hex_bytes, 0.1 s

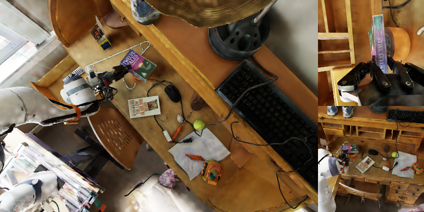R -160 836 271, 83 26 49, -22 97 -13, 31. Camera 1091, 0 100 8, 100 0 0

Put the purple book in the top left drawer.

7FE7B87E8800800800FE4
